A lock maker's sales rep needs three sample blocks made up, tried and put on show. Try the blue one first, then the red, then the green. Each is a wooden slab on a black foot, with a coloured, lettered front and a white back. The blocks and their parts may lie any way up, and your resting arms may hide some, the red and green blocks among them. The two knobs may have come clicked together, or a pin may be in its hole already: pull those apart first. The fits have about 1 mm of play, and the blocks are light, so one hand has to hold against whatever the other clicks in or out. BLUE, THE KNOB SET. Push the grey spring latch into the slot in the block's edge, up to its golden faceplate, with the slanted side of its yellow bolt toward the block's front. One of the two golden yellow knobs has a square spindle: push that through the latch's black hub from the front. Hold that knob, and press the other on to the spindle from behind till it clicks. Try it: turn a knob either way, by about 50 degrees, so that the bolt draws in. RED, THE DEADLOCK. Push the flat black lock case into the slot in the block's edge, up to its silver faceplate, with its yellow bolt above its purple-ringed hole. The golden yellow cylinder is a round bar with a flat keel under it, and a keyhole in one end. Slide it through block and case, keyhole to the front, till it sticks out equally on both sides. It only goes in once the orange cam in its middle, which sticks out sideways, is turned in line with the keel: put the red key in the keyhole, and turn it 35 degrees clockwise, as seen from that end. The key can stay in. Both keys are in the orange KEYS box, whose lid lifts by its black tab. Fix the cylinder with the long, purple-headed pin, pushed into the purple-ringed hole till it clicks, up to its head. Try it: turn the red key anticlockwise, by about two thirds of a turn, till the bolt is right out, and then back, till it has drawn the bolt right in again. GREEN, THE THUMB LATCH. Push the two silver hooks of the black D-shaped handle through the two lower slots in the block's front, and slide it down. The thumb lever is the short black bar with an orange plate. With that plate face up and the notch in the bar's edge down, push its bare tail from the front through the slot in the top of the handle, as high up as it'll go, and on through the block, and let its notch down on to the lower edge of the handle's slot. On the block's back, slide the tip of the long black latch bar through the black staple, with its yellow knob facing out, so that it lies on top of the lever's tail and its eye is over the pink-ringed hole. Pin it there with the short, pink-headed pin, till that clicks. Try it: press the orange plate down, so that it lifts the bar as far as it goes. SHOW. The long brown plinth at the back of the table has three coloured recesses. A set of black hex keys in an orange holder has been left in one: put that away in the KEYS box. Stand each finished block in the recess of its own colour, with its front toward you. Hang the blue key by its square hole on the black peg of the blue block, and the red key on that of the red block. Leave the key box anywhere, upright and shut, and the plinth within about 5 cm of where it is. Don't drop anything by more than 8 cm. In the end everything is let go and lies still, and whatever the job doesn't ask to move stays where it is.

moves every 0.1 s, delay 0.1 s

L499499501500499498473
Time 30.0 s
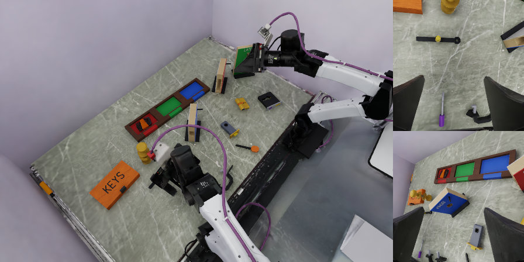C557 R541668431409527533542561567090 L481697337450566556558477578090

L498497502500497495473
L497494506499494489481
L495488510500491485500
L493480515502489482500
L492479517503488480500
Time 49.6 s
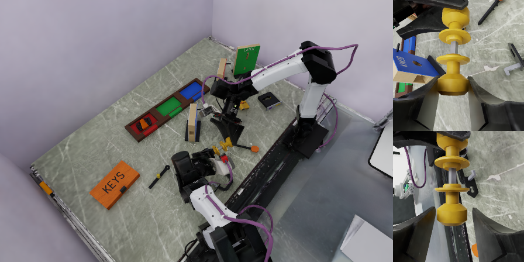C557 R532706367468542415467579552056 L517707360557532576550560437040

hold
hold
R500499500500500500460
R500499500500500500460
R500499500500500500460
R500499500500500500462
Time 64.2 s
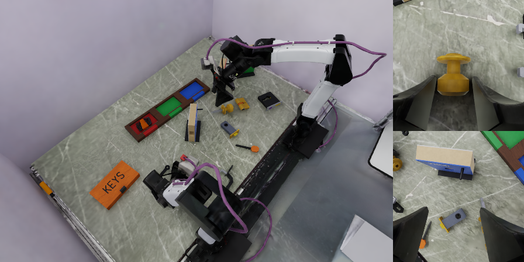C557 R518688409431570481492518598078 L497731348544546577587499451055

R486478482499510499500
R487477483498511500500
R489478483497513500500
R487473478496514500500
R489478482498511501500
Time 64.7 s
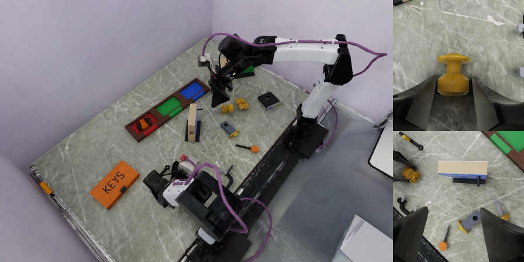C557 R513679400429569484501524597078 L497731348544546577587499451055

R490476483497512502500
R492477483496513501500
R491471476495513502500
R490475481497511503500
R492476482497512503500
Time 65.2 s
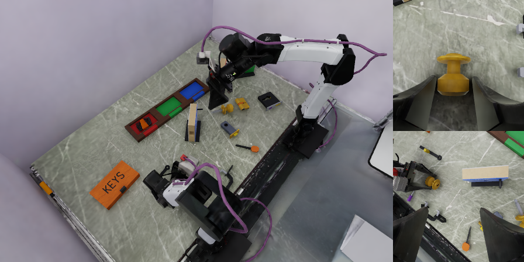C557 R511668389426566485508531595078 L497731348544546577587499451055

R494477482496513502500
R494472477495514503500
R495480474494516502500 L499497498
R496493476494519499500 L498495496
R497518485497521494500 L495489491
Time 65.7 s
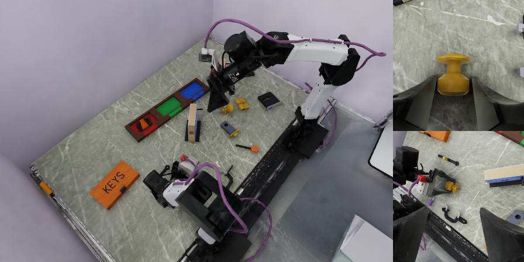C557 R510659378424563487516539591078 L497730348544546577587499451055

R497534493501522492500 L493483487
R497541500503522491500 L490479486500500501500
R500549504505522491500 L491473493503500502500
R502551505507521491500 L495470497504501503500
R504552505508521492500 L496469500505500502500
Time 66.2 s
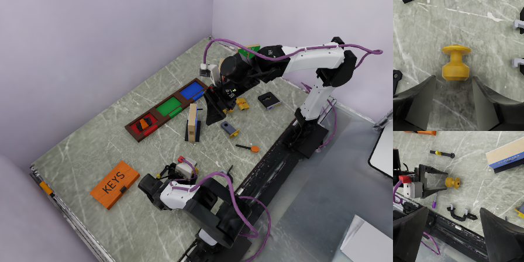C557 R512671373431572499538538585078 L494725344541548578588501453055

R500535506507516496500 L496475502504500501500
R501534507509516497500 L497473511504500501500
R503535509510517498500 L500470520505500502500
R507544508512518497500 L500462528506499503500
R504536507511514498500 L497468525505499503500
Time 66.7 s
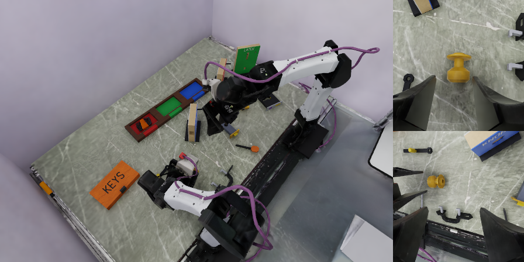C557 R516686373440579513554528579078 L494717346540546579588507452055

R505534509512515500500 L492469528504496503500
R507532512514516502500 L490472530502494503500
R512538512516517502500 L492469536502493504500
R516542514518517502500 L489467543503489504500
R516541517519517504500 L485469549503485504500
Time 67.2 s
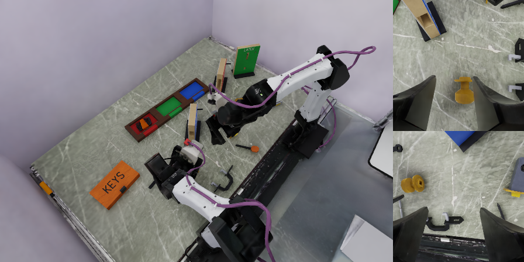C557 R522701373448581529566516573078 L497708355539544581587511452055

R516537519520516506500 L483473550503483503500
R516531521521515508500 L483473553505481501500
R517527522523513510500 L483473554507479499500
R517524523523512511500 L485472553509479498500
R519521525525510513500 L488467553512479496500
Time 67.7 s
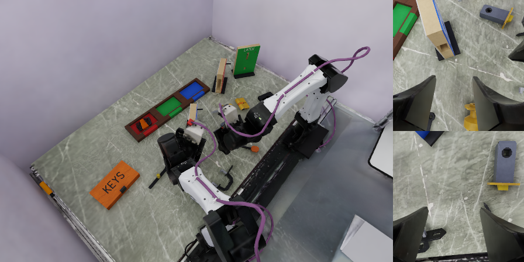C557 R531716376454574549576504565078 L498702370528543586593511464055

R520518526526508516500 L490461554514479495500
R516511525524506515500 L490462548514481496500
R517507526525503518500 L492467546514482495500
R515502526525501520500 L492473542513482494500
R513499523523500518500 L491478535511485495500
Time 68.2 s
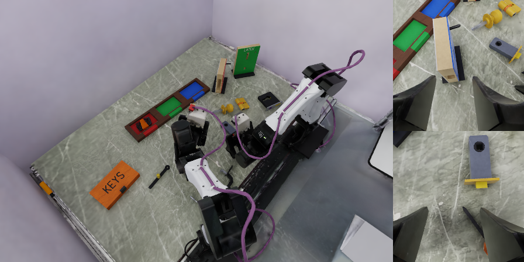C557 R540725382452558566580498560078 L500697384517535592598507480055

R509495520521498517500 L489486528507488496500
R503490517519497517500 L486490521505490498500
R505489517518495515500 L486494518504492499500
R504489514517495513500 L489497516503493500500
R502489512515495511500 L490496515503494500500
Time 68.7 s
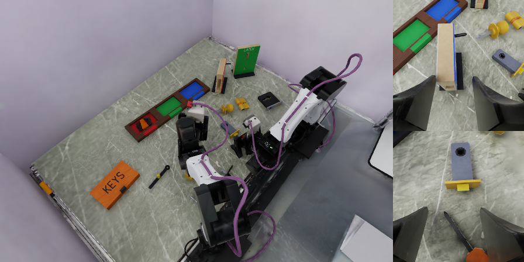C557 R545728386445542572580500560078 L500699389510534594599500489055

R500488509514495510500 L490496513503495501500
R501489509514495509500 L489495512503496501500
R501489509514495508500 L489495511502496502500
R502490509513495508500 L488497510502496502500
R501489508513495507500 L488496510502496502500
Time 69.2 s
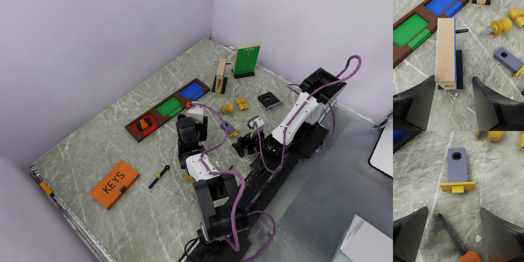C557 R547728388442535573579502562078 L500702389510536593600499490055

R500489507512496507500 L488494509502496502500
R498489505511496506500 L489493510503496502500
R499489506511496505500 L489492510503496502500
R499488506511496504500 L489492510503496502500
R499488505511496503500 L489492510503496502500
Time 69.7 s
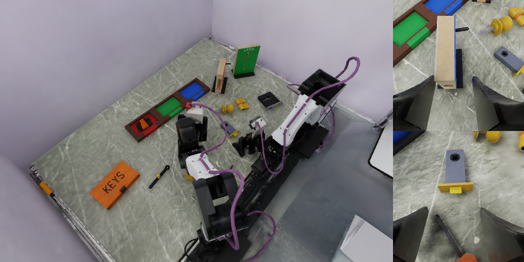C557 R547728388440531574578504562078 L499703389510537592600498490055

R499489505510496503500 L490492509503497502500
R500491505508497502500 L492490507504497502500
R499492504506498502500 L494492505503498502500
R498494502504499501500 L497495503
R498496501 L499497501
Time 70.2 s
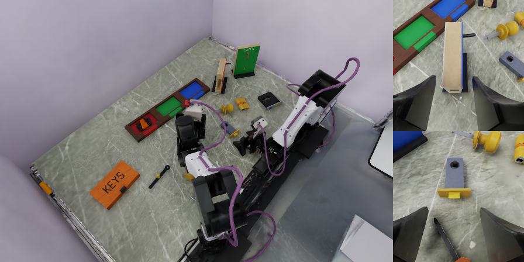C557 R547726390438524574577500564078 L497701392506535593600500493055

hold
hold
hold
hold
hold
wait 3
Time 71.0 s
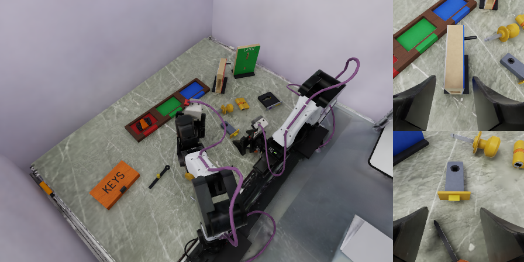C557 R547725390437522574576499565078 L497700392505534594600501494055

hold
hold
R497503501499501501492 L502503502500501499491
R496504505499501501492 L504505505500501499491
R493507509500501501494 L504508511500501499493
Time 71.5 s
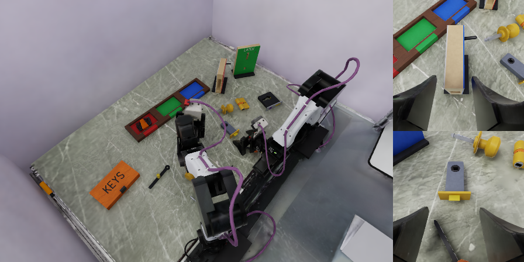C557 R547725390437522574576499565074 L497700392505534594600501494050

R492510514 L504511514
R492509514501501501500 L503509516
R490505510501500503500 L504504516
R488500505500499505500 L504499515503501500500
R489499505500500505500 L503498514504500500500
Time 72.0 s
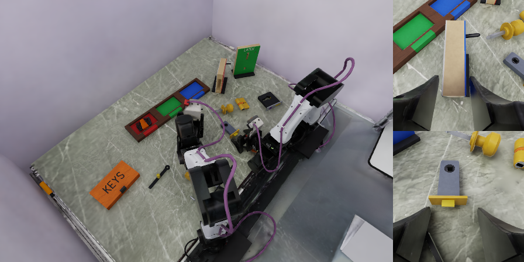C557 R545730394439523576577496564071 L497706395506537593600500493047

R490497505500500505500 L503499512503500500500
R492498505500500504500 L503501511
R494499506501500503500 L504500511
R496499505 L503499510
R497500505 L503499509
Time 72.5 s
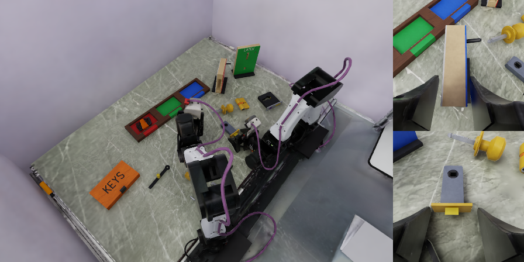C557 R542730396438520576577497564071 L497707398506535593600500494047

R499500503 L503498507
R500500503 L503498506
R501500502 L504498505
R501500503 L504498505
R501500503 L504498505
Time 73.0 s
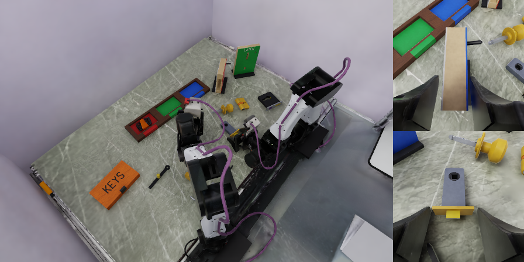C557 R541730396437520576577498564071 L497707399506535594600500494046

R501500502 L503499504
L501499502
hold
hold
R501500500500500500460 L500500500500500500460
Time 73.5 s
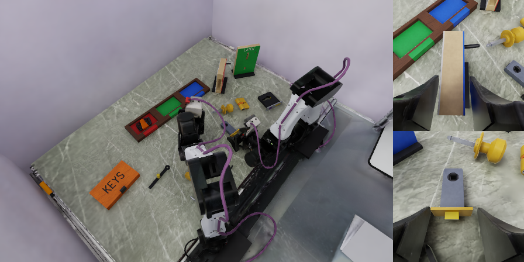C557 R541730397438519576577499564071 L498706400506534594600500493046

R501500500500500500460 L500500500500500500460
R500500500499500500460 L500500500500500500467
R500500500499500500460 L500500500500500500471
R500500500499500500460 L500500500500500500471
R500500499500500500460 L500500500500500500471
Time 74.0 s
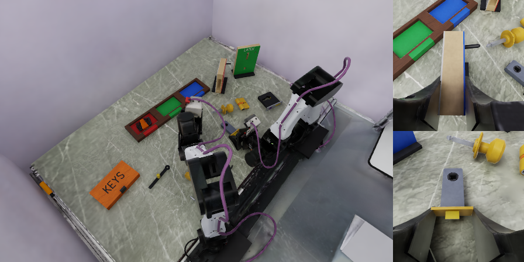C557 R542730397438519576577498564053 L498706400506534594600500494030

hold
hold
hold
hold
L500497500
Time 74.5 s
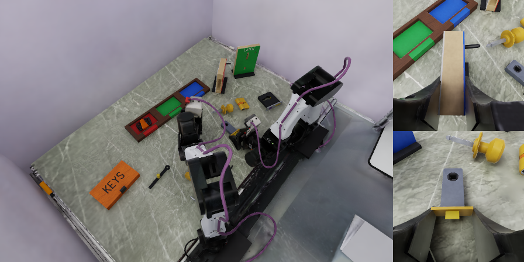C557 R542730397438520576577498564053 L498706400506534594600500494030

L500494500
L500481501
L499468501
R499497500 L496460506497496500490
R499494500 L493453510496492500490
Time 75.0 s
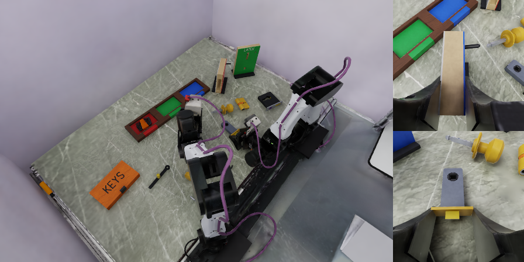C557 R542730397438520576577498564053 L497706400506537593600499494030

R496485498500500499490 L488456517495486501490
R494475496501499498490 L484464520493481502490
R485470491503498494490 L481476517489478503490
R480470488507497489490 L479490515486475503490
R476477486511496482490 L478498509483474504490
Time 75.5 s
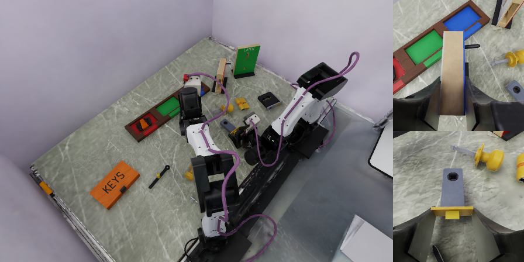C557 R539724395438520576577496564053 L494693409491545589600501510030

R475482486514495477490 L479498503483473505490
R476487488515494473490 L479493499484473507490
R477491489517493471490 L479488496486473509490
R477491491517493470490 L478494491487473510490
R477489490517493471490 L477502485487472511490
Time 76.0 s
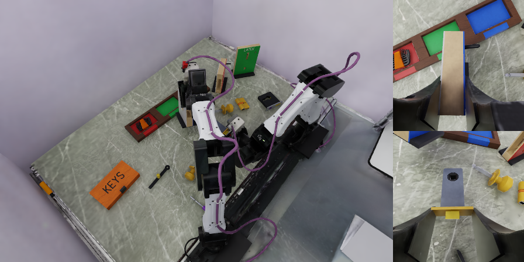C557 R528715388438524575569472567053 L489693414466560572593511535030

R476488491517492471490 L476513479486472511490
R477487492517492471490 L475519476486473512490
R478487493517491471490 L477515477490477511490
R477486493516491472490 L480507480493481511490
R478485494516491472490 L484496485497487509490
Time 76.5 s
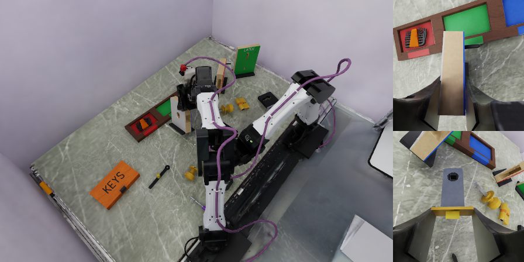C557 R518708384439529574550442564053 L484701410444566550580527554030

R478484494516491472490 L487488490499491507490
R479485496515491473490 L489489491499494506490
R482488497514491475490 L490489493499495505490
R486492499512492478490 L491490493500495505490
R488494500510493481490 L491490494500496505490
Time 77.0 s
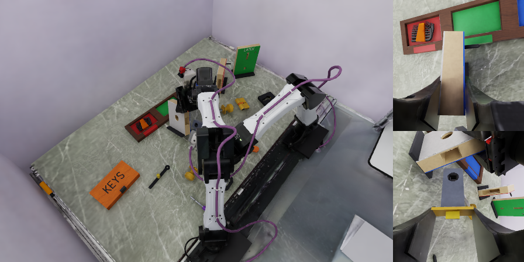C557 R509701381441534573526422557053 L483702408439565546575530558030

R489495499508494484490 L492491494500496504490
R489496499507495487490 L494492496500498503490
R490497499506496489490 L496493497
R490498499505496491490 L498494499
R490499500505497491490 L499495499
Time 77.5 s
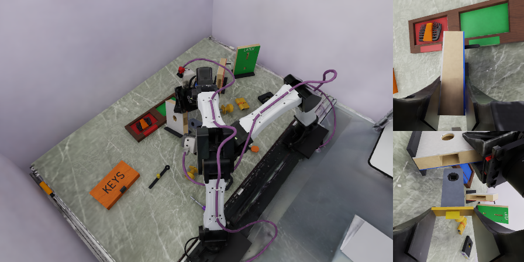C557 R506697380442537573509415551053 L481700407435563543572533561030

R490498500504497492490 L500495500
R491500499503498493490 L500496500
R493502500502498495490 L500496500
R495504500501499497490 L500496500
R496505500 L501496500
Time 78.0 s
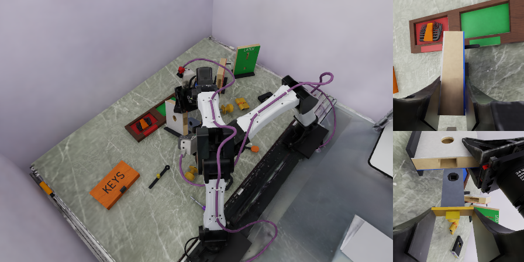C557 R505695380443539573501412548053 L481700407435563543572534561030

R495505500 L501496500
R495505500 L501496500
R495504500 L500496500
R496502499 L501497500
R496499498
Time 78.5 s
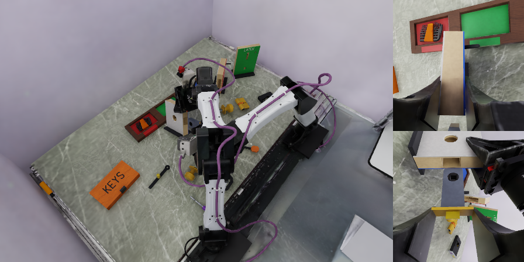C557 R505697380444539573498412547053 L481700407435562543572533561030

R497498497
R498499498 L500502500
L500502500
L500502500
L501502500
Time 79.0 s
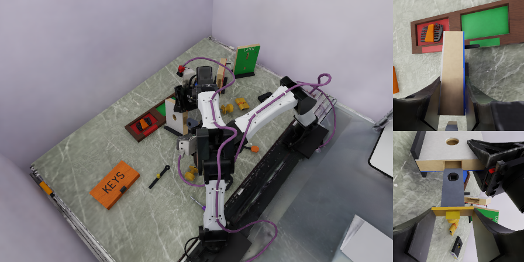C557 R503696380443539572500412548053 L481699407435562544572533561030

L501502500
L501502500
L501502500
L501502500
R499502501 L500502500
R498503503 L500502500
R497504505
R496506507502500499490 L501502500
R497506507 L501502500
R499507507502500497490
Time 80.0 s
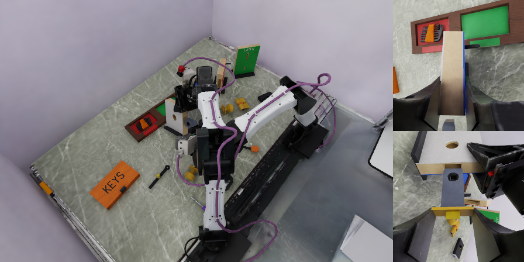C557 R502696380442539572501412548054 L481699407435562544572533561030

R500507506502500497490
R501506505
R501506505
R502506505
R502506504
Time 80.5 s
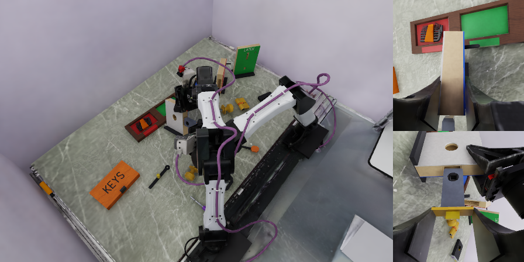C557 R501697381443539572500412547054 L481699407435562544572533561030

R502506504
R502506504
R502506504
R501504503
R501502501
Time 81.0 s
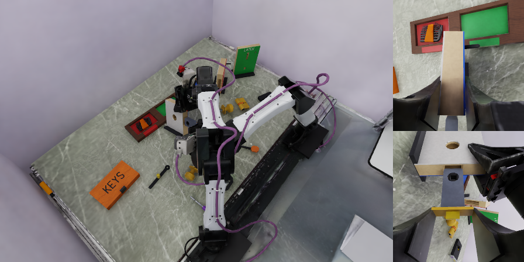C557 R502698382443539573499411546054 L481699407435562544572533561030

hold
hold
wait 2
R500500499499500500506
hold
R499500500
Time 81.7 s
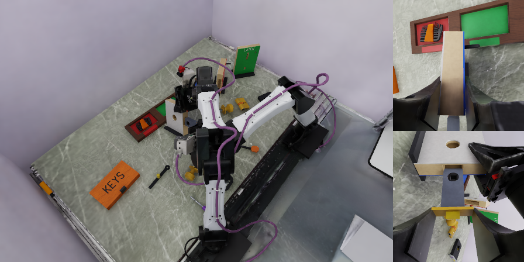C557 R502698382444539573499411546054 L481699407435562544572533561030

R498500501
R497501502
R496501504
R495502505
R494502506
R495502505
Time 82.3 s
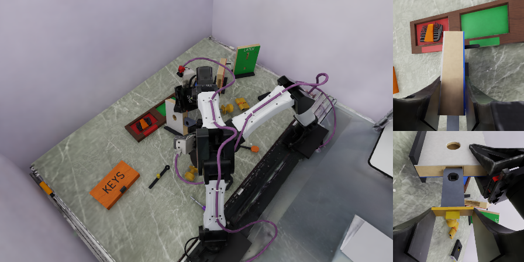C557 R501699383444540573499412547054 L481699407435562544572533561030

R496502503
R497502502
R498502501
R499502501
R499502501
